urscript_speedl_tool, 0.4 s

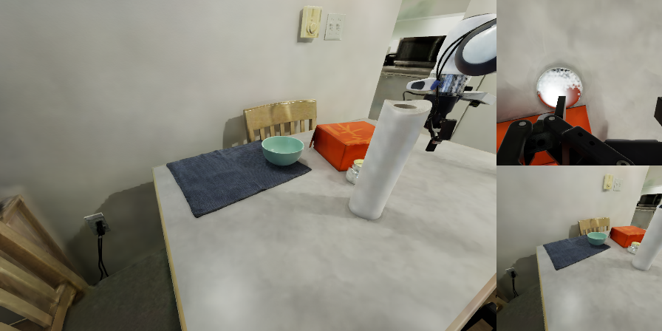R 560 287 595, -4 100 -6, -4 -6 -100, 88. Camera 373, -1 51 86, 100 2 0

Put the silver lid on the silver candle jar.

speedl(in_tool([0.020, -0.086, -0.010, 0.12, -0.25, -0.07]), a=5)
rq_move(0)
